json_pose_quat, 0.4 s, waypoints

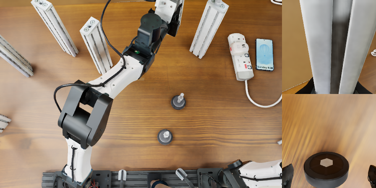R 152 -562 56, 10 -23 -97, -92 -39 0, 85. L 542 -80 263, 85 -52 -9, -52 -86 1, 30. Camera 28 32 911, 31 1 -95, -2 -100 -2
{"right": {"position": [0.152, -0.562, 0.056], "rotation": [0.071, 0.827, -0.548, 0.106], "gripper": 0.085}, "left": {"position": [0.542, -0.080, 0.263], "rotation": [0.183, 0.711, -0.196, 0.650], "gripper": 0.030}}

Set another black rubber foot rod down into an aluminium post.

{"right": {"position": [0.152, -0.554, 0.021], "rotation": [0.060, 0.825, -0.554, 0.092], "gripper": 0.084}, "left": {"position": [0.543, -0.080, 0.195], "rotation": [0.175, 0.738, -0.206, 0.619], "gripper": 0.014}}
